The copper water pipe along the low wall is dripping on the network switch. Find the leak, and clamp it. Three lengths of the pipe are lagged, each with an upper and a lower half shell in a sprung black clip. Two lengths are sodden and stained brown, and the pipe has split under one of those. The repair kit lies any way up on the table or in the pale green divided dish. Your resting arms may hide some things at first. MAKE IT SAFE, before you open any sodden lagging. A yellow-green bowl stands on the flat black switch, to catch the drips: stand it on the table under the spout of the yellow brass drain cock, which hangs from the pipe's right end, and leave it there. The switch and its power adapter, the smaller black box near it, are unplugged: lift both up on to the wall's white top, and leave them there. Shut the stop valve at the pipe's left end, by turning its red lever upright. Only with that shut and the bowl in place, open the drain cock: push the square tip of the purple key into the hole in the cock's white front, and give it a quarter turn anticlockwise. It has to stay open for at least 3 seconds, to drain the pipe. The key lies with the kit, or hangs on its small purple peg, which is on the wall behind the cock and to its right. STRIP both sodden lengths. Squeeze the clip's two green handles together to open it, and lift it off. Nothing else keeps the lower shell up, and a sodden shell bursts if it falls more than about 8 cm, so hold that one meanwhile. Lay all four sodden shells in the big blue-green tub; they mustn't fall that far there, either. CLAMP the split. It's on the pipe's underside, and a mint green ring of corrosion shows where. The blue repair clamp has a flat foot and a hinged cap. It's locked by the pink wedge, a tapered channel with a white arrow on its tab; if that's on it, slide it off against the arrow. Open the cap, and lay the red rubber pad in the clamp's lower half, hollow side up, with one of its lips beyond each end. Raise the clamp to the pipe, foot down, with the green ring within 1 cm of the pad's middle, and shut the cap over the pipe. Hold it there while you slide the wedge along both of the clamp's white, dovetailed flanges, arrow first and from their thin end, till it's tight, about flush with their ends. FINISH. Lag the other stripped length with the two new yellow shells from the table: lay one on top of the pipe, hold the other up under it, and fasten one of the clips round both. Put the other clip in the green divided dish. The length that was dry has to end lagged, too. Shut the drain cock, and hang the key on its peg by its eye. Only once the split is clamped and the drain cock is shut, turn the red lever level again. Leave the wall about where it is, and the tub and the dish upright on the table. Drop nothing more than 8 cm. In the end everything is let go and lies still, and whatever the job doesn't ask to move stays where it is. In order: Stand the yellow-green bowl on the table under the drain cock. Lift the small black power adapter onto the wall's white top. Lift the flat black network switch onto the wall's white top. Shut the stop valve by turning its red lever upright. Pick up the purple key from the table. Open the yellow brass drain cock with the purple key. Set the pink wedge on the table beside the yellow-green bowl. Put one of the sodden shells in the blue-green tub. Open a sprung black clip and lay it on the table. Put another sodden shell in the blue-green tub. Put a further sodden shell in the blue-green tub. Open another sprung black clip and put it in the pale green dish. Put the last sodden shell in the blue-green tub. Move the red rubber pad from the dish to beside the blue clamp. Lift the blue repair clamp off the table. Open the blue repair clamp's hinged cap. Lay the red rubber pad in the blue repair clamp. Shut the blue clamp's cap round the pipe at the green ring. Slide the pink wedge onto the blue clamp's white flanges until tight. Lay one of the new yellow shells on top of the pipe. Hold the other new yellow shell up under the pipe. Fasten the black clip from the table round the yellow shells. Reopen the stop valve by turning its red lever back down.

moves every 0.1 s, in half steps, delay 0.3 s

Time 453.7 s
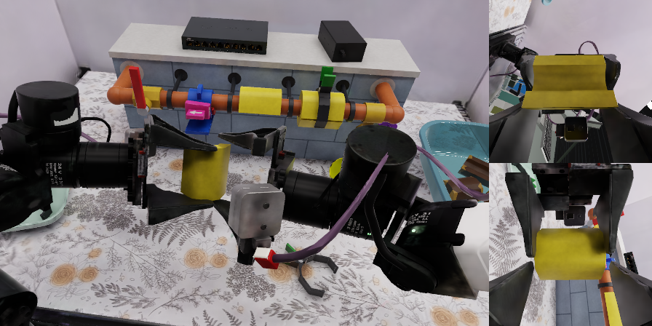C544 R494575327405507530509413549089 L494573323596519520507413549069

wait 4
R527502491
R556504481498500496500
R576520481487508491500 L488482501504496502490
R585546484474516483500 L474468501508494501490
R571580490454526471500 L464468498508492503490
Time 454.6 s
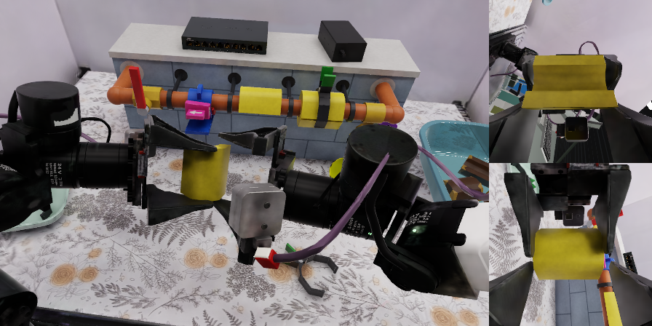C544 R495574327405506530510413548089 L494574323596519520507413549069

R564620493435534459500 L459478497507492505490
R564648499420544451471 L461496490501494510490
R566650500415550447471 L460506488499494512490
R571630502416554449479 L460506488499494512490
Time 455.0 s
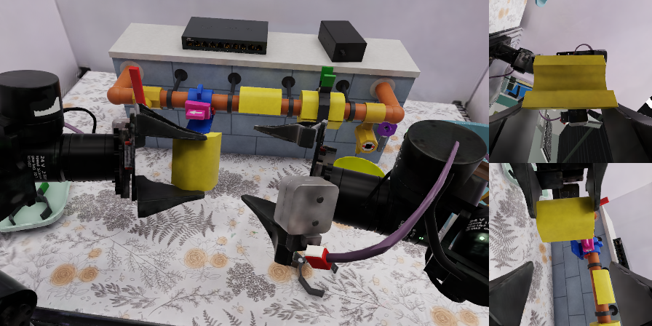C544 R505571324407508535512416552089 L490568323596517524505411546069

R577620503418556451500 L460504486499494510490
R580618499420556451500 L462506486499496510490
R586616494420556453500 L462506486499496510490
R585608490422556453500 L466516484497500508490
